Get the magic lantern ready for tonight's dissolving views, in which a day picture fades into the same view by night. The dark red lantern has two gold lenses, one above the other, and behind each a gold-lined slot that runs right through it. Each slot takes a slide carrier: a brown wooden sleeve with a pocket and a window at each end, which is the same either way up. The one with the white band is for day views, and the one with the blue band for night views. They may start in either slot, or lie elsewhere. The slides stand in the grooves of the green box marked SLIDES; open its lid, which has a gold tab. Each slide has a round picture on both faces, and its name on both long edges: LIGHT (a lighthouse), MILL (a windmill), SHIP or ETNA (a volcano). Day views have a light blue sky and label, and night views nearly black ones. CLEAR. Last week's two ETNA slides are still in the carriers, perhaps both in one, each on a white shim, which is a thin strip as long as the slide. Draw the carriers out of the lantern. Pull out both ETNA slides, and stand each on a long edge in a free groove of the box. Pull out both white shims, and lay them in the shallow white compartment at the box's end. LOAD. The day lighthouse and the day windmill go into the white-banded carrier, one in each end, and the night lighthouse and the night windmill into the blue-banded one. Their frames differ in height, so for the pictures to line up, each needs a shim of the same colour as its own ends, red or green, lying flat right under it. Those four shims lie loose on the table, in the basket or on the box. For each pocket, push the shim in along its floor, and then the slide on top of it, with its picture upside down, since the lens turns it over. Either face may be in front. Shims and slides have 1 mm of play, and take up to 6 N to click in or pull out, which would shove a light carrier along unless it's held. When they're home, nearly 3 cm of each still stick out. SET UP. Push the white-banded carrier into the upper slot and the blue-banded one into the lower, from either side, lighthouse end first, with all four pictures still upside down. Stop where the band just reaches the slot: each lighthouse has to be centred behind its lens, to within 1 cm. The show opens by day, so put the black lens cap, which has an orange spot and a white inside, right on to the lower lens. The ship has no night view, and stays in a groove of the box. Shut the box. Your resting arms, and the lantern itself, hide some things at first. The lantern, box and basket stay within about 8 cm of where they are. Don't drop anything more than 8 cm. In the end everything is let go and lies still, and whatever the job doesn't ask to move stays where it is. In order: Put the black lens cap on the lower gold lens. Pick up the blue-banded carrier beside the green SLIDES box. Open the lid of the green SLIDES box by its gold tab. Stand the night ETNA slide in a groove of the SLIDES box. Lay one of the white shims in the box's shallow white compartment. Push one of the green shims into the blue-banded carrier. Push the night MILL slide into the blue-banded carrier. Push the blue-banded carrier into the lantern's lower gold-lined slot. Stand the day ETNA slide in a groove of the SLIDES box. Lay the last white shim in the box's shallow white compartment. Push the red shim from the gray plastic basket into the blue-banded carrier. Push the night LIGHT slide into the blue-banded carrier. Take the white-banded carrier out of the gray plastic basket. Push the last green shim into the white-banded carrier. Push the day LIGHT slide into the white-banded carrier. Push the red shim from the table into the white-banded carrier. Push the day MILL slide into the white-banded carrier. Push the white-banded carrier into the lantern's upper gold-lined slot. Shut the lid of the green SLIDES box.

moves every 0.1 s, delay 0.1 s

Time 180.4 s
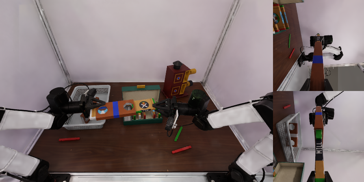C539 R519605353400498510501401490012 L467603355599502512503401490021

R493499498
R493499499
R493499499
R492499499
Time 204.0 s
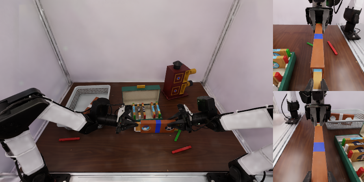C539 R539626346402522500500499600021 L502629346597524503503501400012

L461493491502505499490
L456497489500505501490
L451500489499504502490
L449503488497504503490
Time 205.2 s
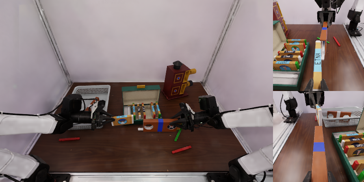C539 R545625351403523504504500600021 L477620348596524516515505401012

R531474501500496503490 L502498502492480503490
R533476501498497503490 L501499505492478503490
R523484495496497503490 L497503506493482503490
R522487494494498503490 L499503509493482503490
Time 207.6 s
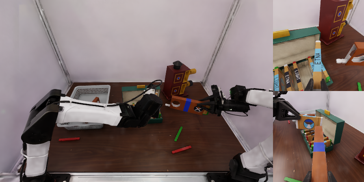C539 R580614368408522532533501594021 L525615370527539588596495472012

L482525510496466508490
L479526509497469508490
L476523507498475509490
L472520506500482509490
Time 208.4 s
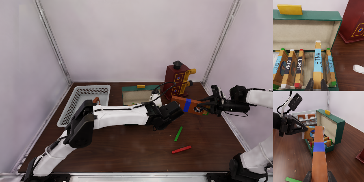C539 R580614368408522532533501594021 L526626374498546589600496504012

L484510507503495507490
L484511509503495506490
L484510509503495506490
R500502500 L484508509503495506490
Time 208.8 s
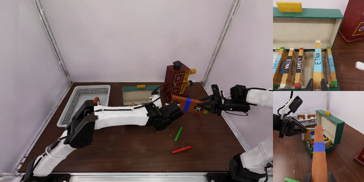C539 R580613368408522532533499594021 L526628374498546589600496504012

R500502500 L484506509503495506490
R500502500 L484506508503495507490
R500502500 L483506508502495507490
R500502500 L483506508502496507490
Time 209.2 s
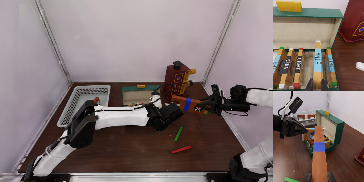C539 R580613368408522532533499594021 L525628374497545589600496505012

L484505507502496506490
L487504505501497505490
R501502500 L493499503501498503490
R501502500 L498496499
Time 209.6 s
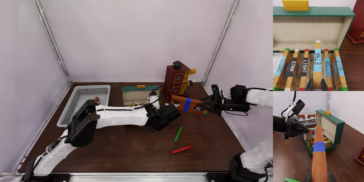C539 R580613368408522532533499594021 L521630376492543590600501508012

L501497498
L502497498
L503497498
L504497498
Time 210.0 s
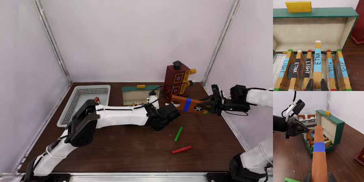C539 R580613368408522532533499594021 L520630376491543590600503509012

L504497499
L503497500
L502497500
hold
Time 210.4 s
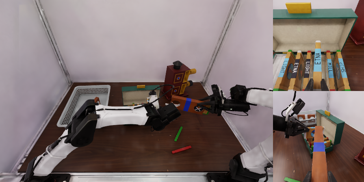C539 R580613368408522532533499594021 L521630377491543590600502509012

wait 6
L501502502
L502505504501501499490
L503505504
L503508504
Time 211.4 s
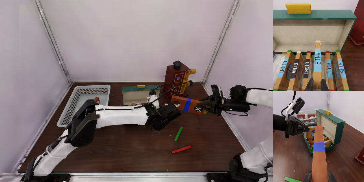C539 R580613368408522532533499595021 L522629377492542590600500509012

L501512504
L499514503
L497517504499501504490
L496518505499500505490
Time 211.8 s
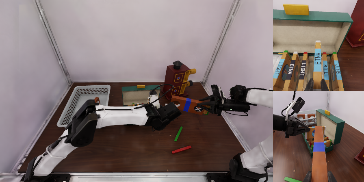C539 R580613368408522532533499594021 L523629377493541591600497509012

L495519505499500505490
L495516505499500505490
L495511505499500504490
L495508504500500503490
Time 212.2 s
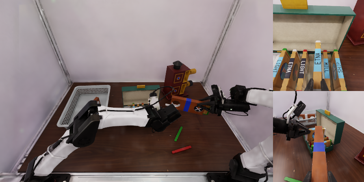C539 R580613368408522532533499594021 L523632377492542590600499509012

L495508504500500503490
L495508504500501503490
L495508504500501504490
L496509505500500503490
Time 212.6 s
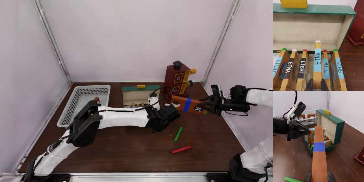C539 R580613368408522532533499594021 L522634378492542590600501508012

L499504505
L502503504
L502506502
L502509501
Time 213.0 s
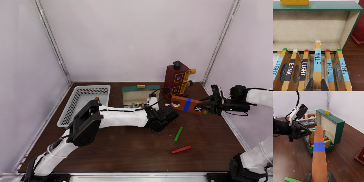C539 R580613368408522532533499594021 L522635379491542591600501509012

L501509501
L501510503500501500490
L501510505
L501509505503500499490
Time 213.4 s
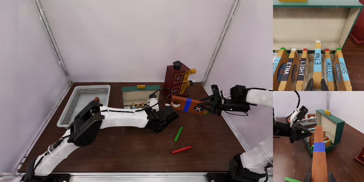C539 R580613368408522532533499594021 L522637380492541591600501509012

L502506505506500499490
L502508503509499498490
L502509501510500499490
L502507500507500499490
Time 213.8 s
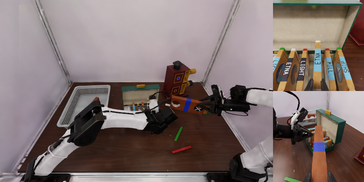C539 R580613368408522532533499594021 L522638381491534593600500509012

L502508498505500500490
L500500500500500500490
hold
hold
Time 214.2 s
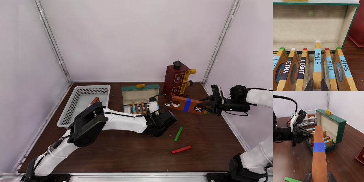C539 R580613368408522532533499594021 L522639380491531595600500509012

hold
L497496499499500502490
L495491498498500504490
L494483494495499504490
L493474491493498503490
L496463487491497501490
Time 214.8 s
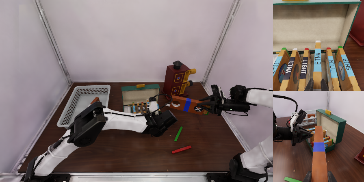C539 R580613368408522532533499594021 L520637380489533594599505510012

L498458483490497499490
L502463483491498498490
L504478484492500499490
L505503489493501501490
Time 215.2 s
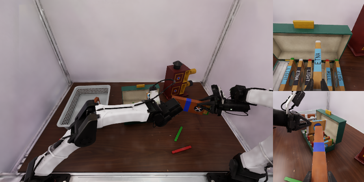C539 R580613368408522532533499594021 L521619380487537592599498515012

L507518492494502501490
L506522495495502500490
L505518497496502499490
L504515497497502498490
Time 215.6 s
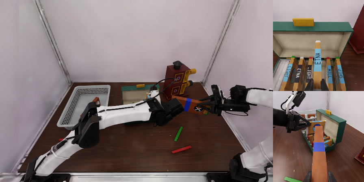C539 R580613368408522532533499594021 L521624379485540591599502515012

L504515497497502498490
L505513497498502498490
L505508499498502497490
L504507500499502497490
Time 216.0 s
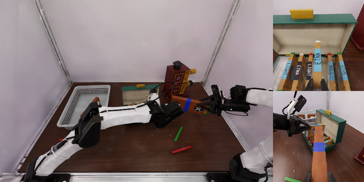C539 R580613368408522532533499594021 L521628379485540590599504515012

L503506499498502498490
L503502499498502498490
L504496499499502497490
L504495499499502497490
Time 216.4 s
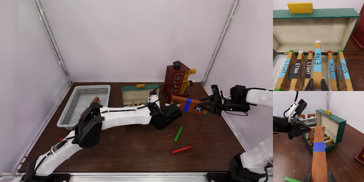C539 R580613368408522532533499594021 L521630379485541590599504514012

L504496499499502498490
L503495499
L502495499
L502495499
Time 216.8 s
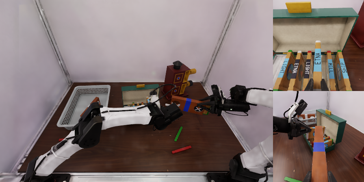C539 R580613368408522532533499594021 L521631379486541590599504513012

L501494499
L501492500
L500492500
L500492500
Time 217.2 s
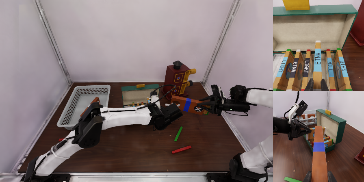C539 R580613368408522532533499594021 L522632379487542590599504512012

L500492500
L500495500
hold
hold
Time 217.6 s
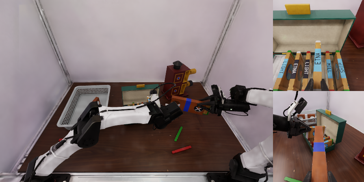C539 R580613368408522532533499594021 L522629379488542590599502512012

hold
L501503502500499499490
L501506504
L501506504
L501509505
L502511506
L502513505
L501516505
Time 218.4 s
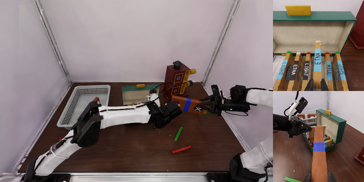C539 R580613368408522532533499594021 L522629380488541590599500513012

L500519504
L499522504
L499519503499500503490
L500515502
